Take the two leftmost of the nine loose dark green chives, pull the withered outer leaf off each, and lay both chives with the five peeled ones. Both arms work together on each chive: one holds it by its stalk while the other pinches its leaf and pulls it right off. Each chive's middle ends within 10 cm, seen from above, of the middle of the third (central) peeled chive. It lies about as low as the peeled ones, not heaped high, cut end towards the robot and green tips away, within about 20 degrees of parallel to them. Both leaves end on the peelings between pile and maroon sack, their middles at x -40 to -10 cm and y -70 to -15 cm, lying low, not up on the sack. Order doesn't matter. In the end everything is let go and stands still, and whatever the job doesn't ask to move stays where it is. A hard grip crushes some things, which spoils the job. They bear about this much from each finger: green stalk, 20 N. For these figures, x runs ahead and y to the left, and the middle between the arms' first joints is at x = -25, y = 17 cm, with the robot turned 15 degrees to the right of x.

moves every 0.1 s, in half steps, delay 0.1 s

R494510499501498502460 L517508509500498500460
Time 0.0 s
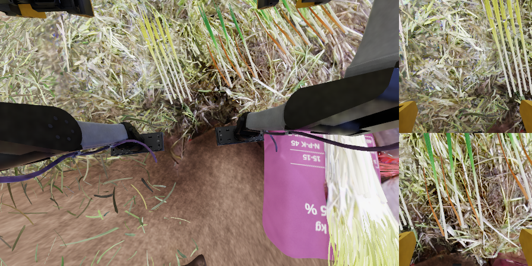C579 R552562348495587549599500511093 L422564335496589545600500508093

R489520499503496500460 L533516520500496497460
R473540498507492502460 L571538543501492494460
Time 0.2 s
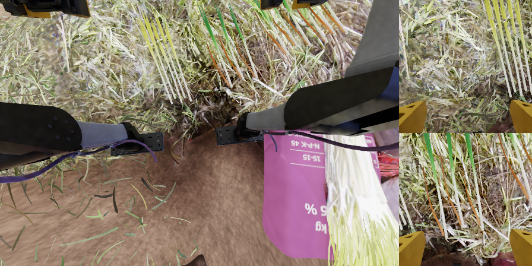C579 R552564348494588547599500511064 L423565335497589545600500508065

R459544499516488501462 L597550564502486493476
R447546500524482502471 L619560582504478492485
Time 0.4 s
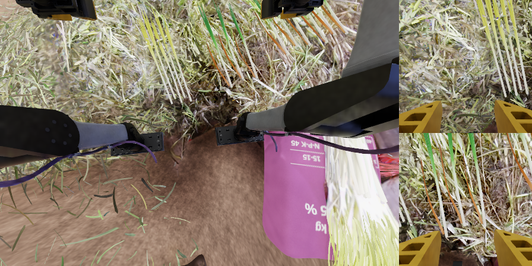C579 R550570347493589544599501513036 L430569338499590543600498506039

R445546507528484504489 L622564595505470491500
R447548513529484505500 L619568602507464489500
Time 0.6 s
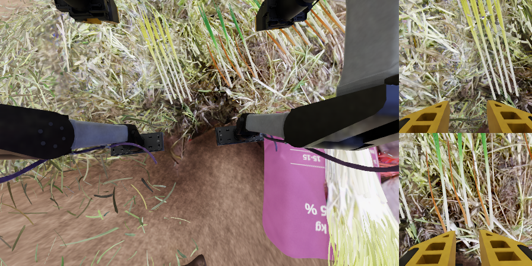C579 R546576345491589545598501519017 L442574343501591542600497505031

R445548520529484505500 L619566605509462488500
R443548521530484507500 L622564605511464489500
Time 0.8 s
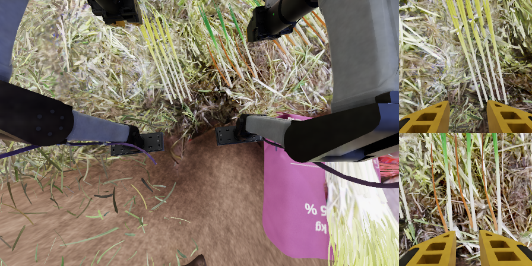C579 R542583344488587547597501523017 L453581350501592540599495509031

R442546522532484506500 L626562605511464489500
R443544521533486507500 L632552608515466486500
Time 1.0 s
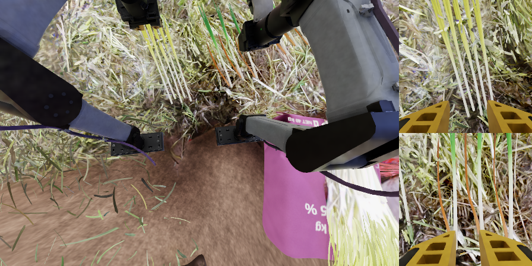C579 R538591343485586549596501528017 L464589356500592538599494514031

R442542522533486507500 L634542614516466485500
R444542526532488508500 L634540611516468485500
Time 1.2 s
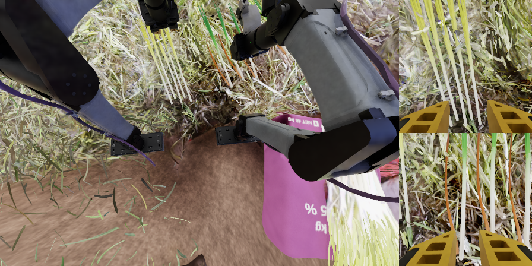C579 R534598343481584550594501534017 L476596363500593538598492519031

R444542526532488508500 L634544609515470486500
R450536536532490508500 L631550598513474487500
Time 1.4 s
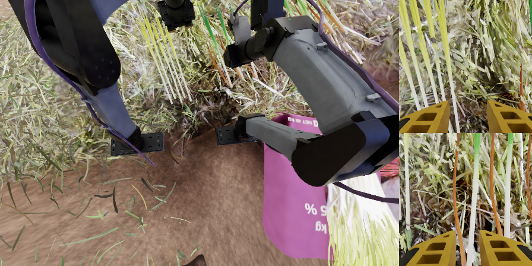C579 R529604342478583552592500538017 L487600371501592540596489524031

R453530544530492510500 L628554591511476489500
R463516557527496509500 L610550574510482490500
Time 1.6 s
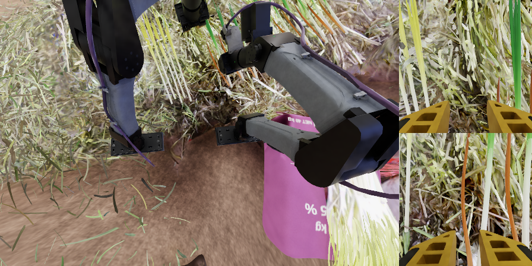C579 R526611342476581553591500542017 L499606379502591542595485528031

R468516563522500506500 L595548558508488494500
R476506554518502507500 L560536535504492499500
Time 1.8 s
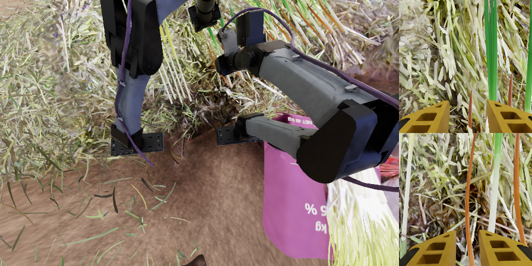C579 R524614345474579556590499543017 L510610385505590544594481529031

R480496543516502505500 L537526522504496502500
R488486530514502505500 L511516507501496504500
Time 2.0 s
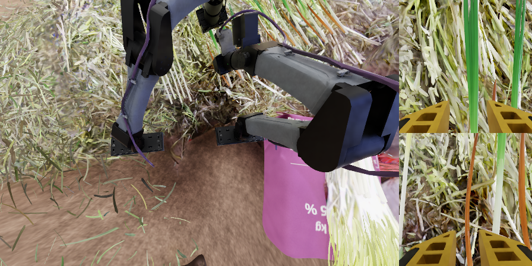C579 R523616347474578556590499543017 L515613388506589546593478529031

R490486520511502504500 L497508502499494506500
R493488513508500504500 L492504503499494506500
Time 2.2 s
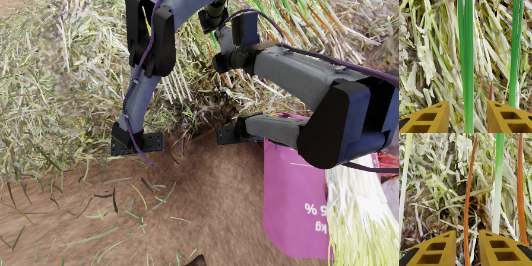C579 R522616349473576559590499543016 L517614388507589546593478529031

R493490511507500502500 L492506503499494506500
R493492511507500502500 L492512499498494507500
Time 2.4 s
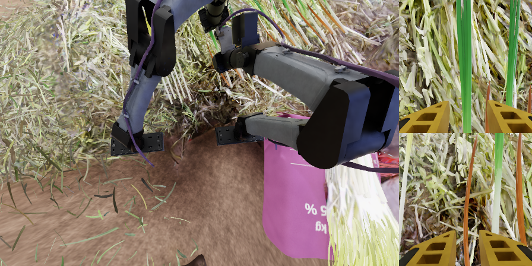C579 R522616350473576559590499543016 L517613389507588547593477529031

R493492511507500502500 L492514499498496507500
R493494508 L492512499499496506500
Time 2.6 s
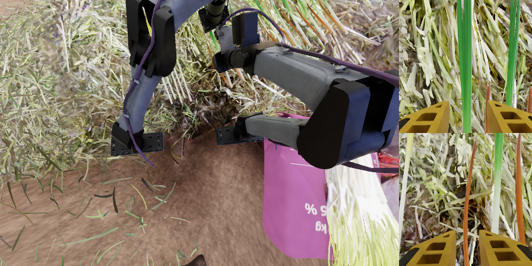C579 R522615350473575560590498543016 L517613389506588546593478530031

R495496504 L496506498
hold
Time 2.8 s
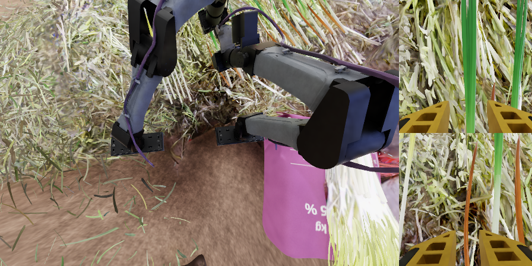C579 R521615351472574561590498543016 L516615389504589546593480531031

hold
hold
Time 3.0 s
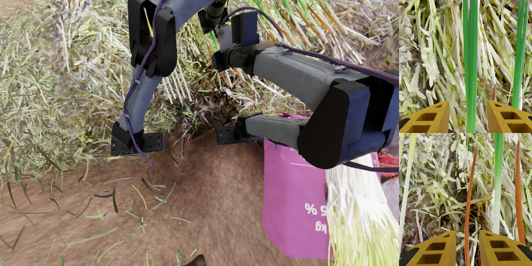C579 R521614351472574562590498543016 L516615389503588546593480532031

hold
hold
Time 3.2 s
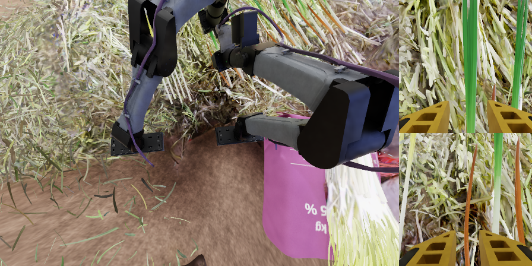C579 R521614351472574562590498543016 L516614389503588547593480531031

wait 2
R502506499497502500500 L504504502
R502510499496502501500 L510508503
R502522496490504500500 L516514505
R502530496487504500500 L522520508500502497500
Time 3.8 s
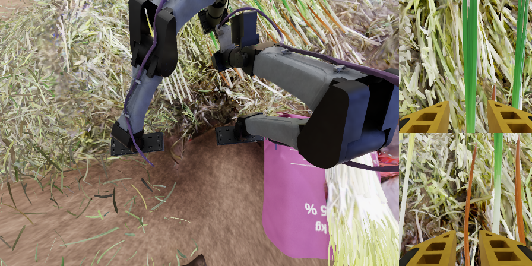C579 R521615351473574561591499542016 L517615389503589546593480531031

R504536495486502498500 L518526507499502498500
R504538495485502497500 L512530506497502500500
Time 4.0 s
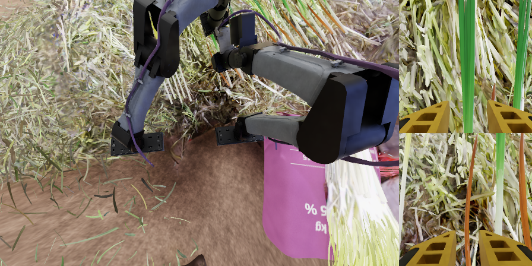C579 R521618351474577559591500541016 L518618389503589545593481531031

R504532495488502497500 L509532508497500500500
R504526495490500497500 L509534508497500500500
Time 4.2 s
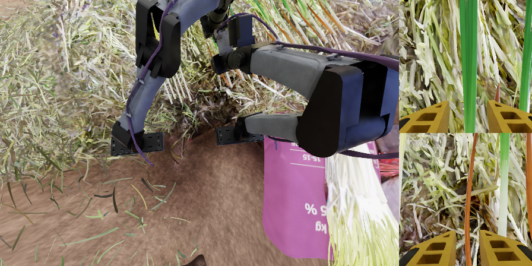C579 R521621350474579556591501541016 L518621389502590544593483531031

R503514498 L509522508
R502506499 L509516508
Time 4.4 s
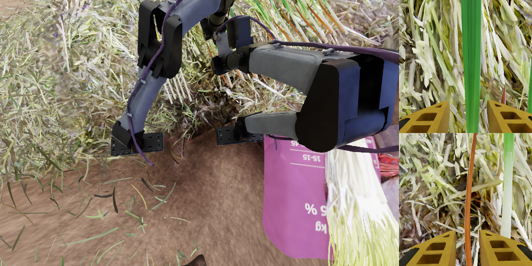C579 R521622350475580554591501541016 L518622389501590543594484532031

R502504499 L509516508
R502506499 L509516508
R502506499 L509516508
R502504499 L509516508
R502504499 L509516508
R502504499 L509514508
R502504499 L509514508
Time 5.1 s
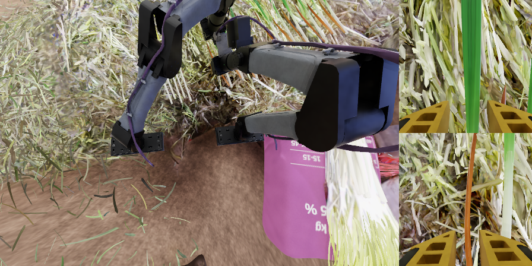C579 R521622350475581554591501541016 L518623389501590543593484532031

R502504499 L509514508
R502504499 L509514508
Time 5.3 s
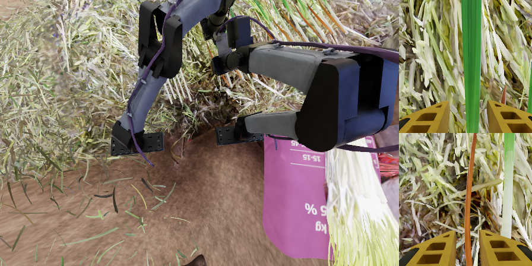C579 R521622350475581554591501541016 L518623389501590543593484532031

R502504499 L509514508
R502504499 L509514508
R502504499 L509514508
R502504499 L509514508
R502504499497500500489 L509514508500500497478
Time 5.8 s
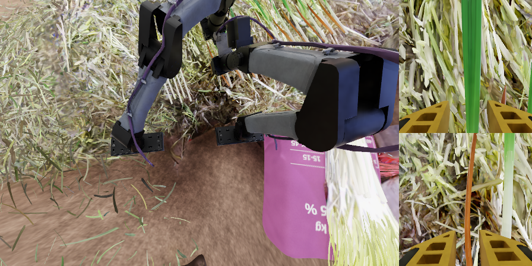C579 R521623350475581554591501541016 L518623389501590543593484532031

R502504499497500500489 L509514508500500497478
R499504496497500500495 L511512507500502497488
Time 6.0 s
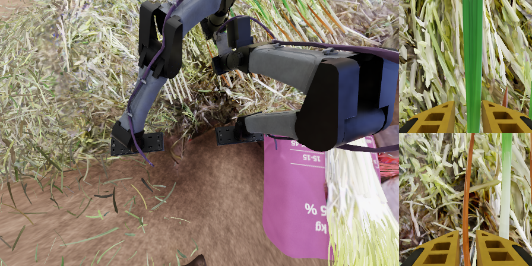C579 R522622350476580554591500540008 L518623389500590544593484532016

R498504494 L504512502
R499504496 L504510502
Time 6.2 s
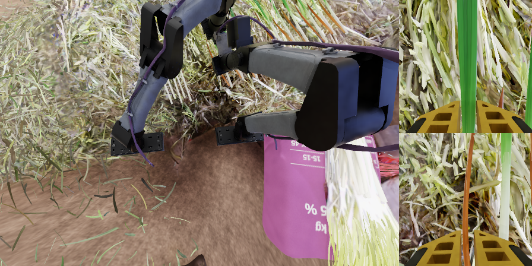C579 R522623350476580554591500540006 L519623389501590544593484532011

R502504496 L504510502
R503502490 L504510502
R503500485494500499500 L504510502
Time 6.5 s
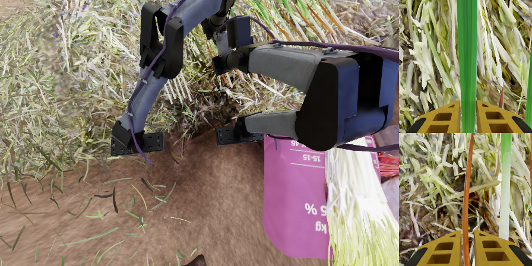C579 R522623350476580554591500540006 L519623389501590544593484532011

R508496471492500496500 L504510502
R514492456491500495500 L504510502
R521490436488500494500 L504510502
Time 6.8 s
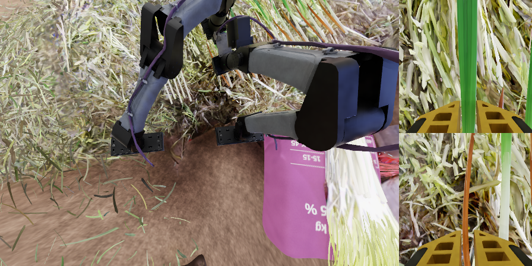C579 R522622350476580554591500540006 L519623389501590544593484532011

R526488419488500494500 L504510502
R528488412488500494500 L502510503
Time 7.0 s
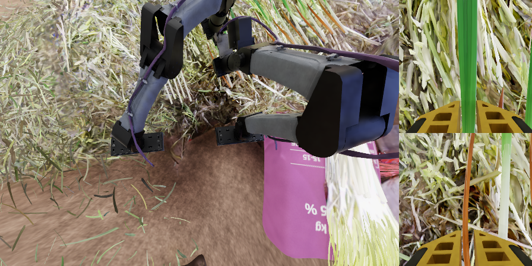C579 R523622347476582553591500540006 L519623389501590544593484532011

R527488414491500495500 L502510503
R529476420492500496500 L504510502
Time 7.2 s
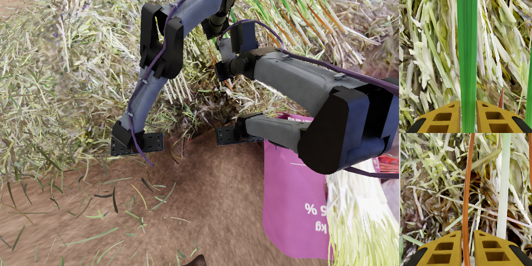C579 R525621341477583551592501540006 L519623389501590544593484532011

R531466426492500496500 L504510502
R546452445495506496500 L504510502
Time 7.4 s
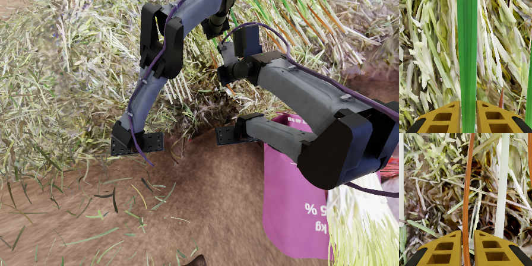C579 R526620337477584550592501540006 L519623389501590544593484532011

R559442459498510497500 L501508502
R589436487502524499500 L498492497
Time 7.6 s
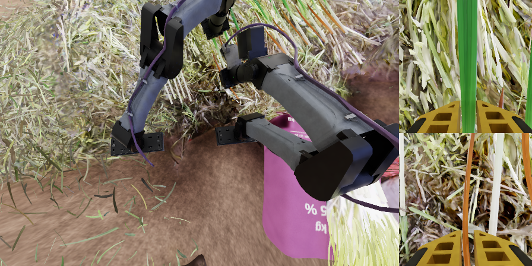C579 R530617332480585549592500538006 L519623389501590544593484532011

R602432507508532501500 L492476493
R599444514510532503500 L473456485
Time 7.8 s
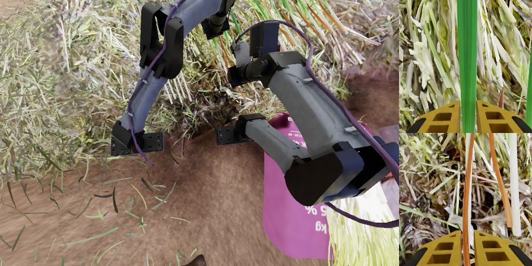C579 R538614332486585550596499528006 L519623389501590544593484532011

R585452518511526504500 L455434474502502499500
R548460513511512504500 L439424466504502499500
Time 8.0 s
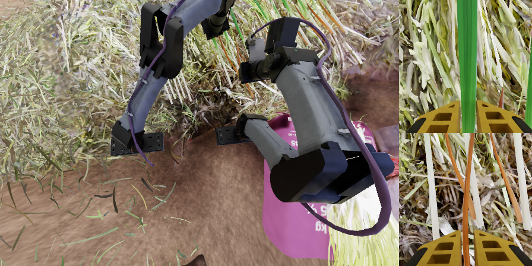C579 R548611334493585553599499516006 L519623389501590544593483532011

R521464511510504503500 L422414461504502502500
R499466508510496503500 L432414474507502502500
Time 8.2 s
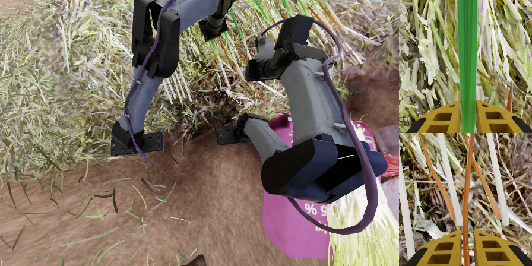C579 R553611334496585553600499509006 L515623386500590543593484532011

R495466509510494503500 L453414491510502497500
R493466508510494503500 L474416500514504495500
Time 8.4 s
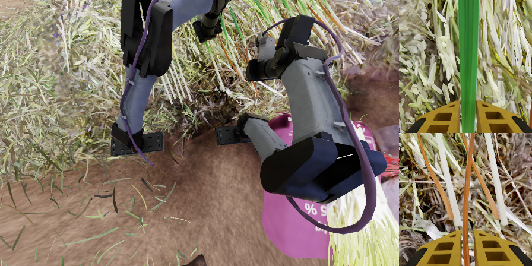C579 R554611334495585553600500509006 L510622384498591541593487533011

R495468506508496501500 L486420498514504495500
R495468506508496501500 L488420497512504496500
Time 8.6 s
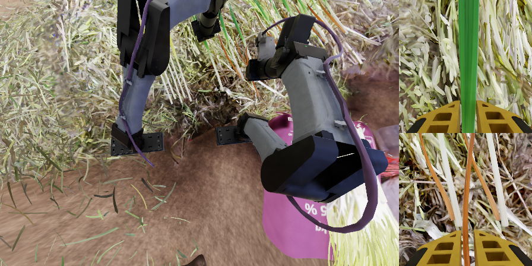C579 R553611335495585553599500510006 L509622384498591542593487533011

R495468506508496501500 L489418499512504496500
R495472504508496501500 L489416499512504496500
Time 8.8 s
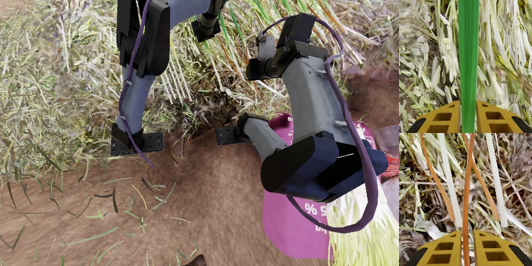C579 R553609335494584554599500511006 L509622384498591542593486533011

R496484498 L488416497512504496500
R496492495 L488420497511502494500
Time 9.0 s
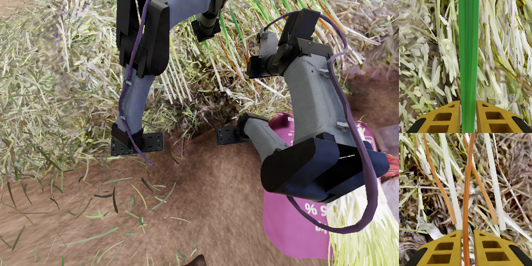C579 R553607336493583555599500512006 L509621384499590543594486532011

R498496497 L489434499509502495500
L490456497
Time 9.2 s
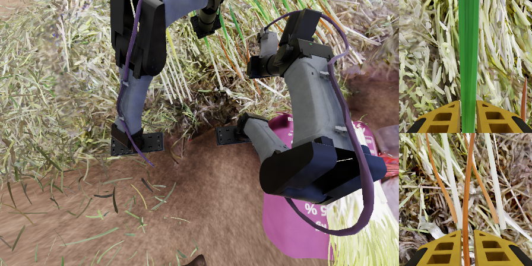C579 R553607335493583556599500512006 L508615384501589546594483531011

L494484495
L497506492
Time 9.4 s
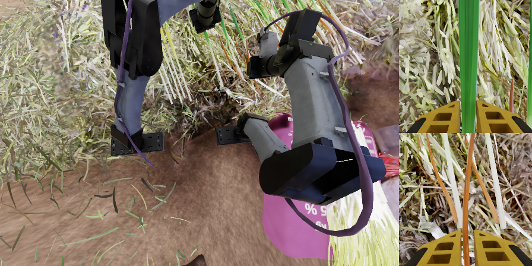C579 R553607335493583556599500512006 L508610385502588548593481530011

L497512492
L498510494
